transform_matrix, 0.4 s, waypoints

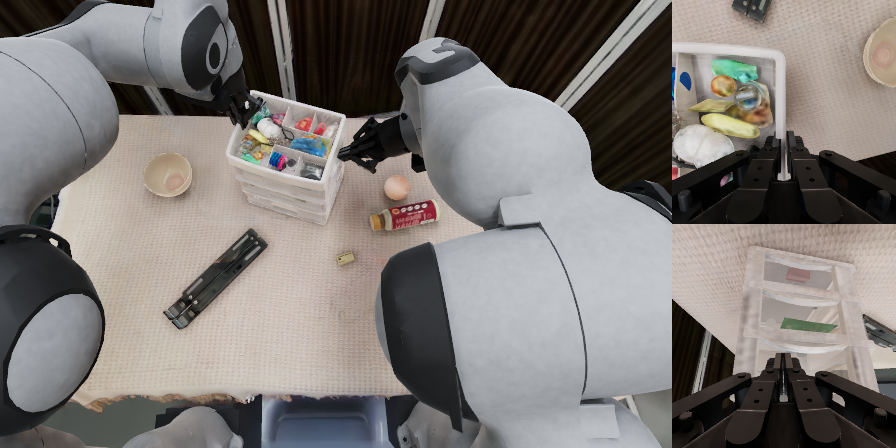R 561 -83 165, 12 77 -63, -99 15 -1, 1. L 617 136 223, -1 0 -100, 36 93 -1, 5. Camera 133 -35 842, 36 -2 -93, -5 -100 1
right matrix: -0.084 -0.989 0.124 0.561 -0.624 0.149 0.767 -0.083 -0.777 -0.013 -0.630 0.165; gripper: 0.001
left matrix: -0.932 0.363 -0.010 0.617 0.363 0.932 -0.003 0.136 0.008 -0.007 -1.000 0.223; gripper: 0.005

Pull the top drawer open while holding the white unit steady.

right matrix: -0.102 -0.986 0.131 0.520 -0.608 0.166 0.777 -0.063 -0.788 -0.001 -0.616 0.167; gripper: 0.000
left matrix: -0.933 0.359 -0.007 0.615 0.359 0.933 -0.004 0.137 0.005 -0.007 -1.000 0.215; gripper: 0.000
